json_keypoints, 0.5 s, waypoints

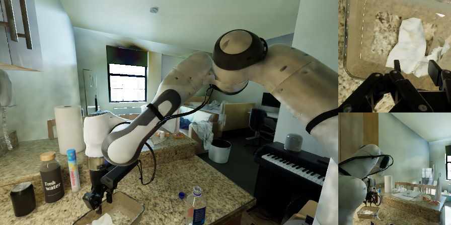R 466 450 103, -1 -1 -100, -66 75 0, 47. Camera -10 465 540, 85 -49 -19, -49 -87 3
{"arm": {"points": [466.8, 451.3, 223.2, 487.8, 425.4, 103.2, 443.7, 475.2, 103.2]}}

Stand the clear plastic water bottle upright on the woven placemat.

{"arm": {"points": [428.2, 416.2, 236.9, 453.5, 334.4, 136.8, 362.4, 392.1, 125.4]}}
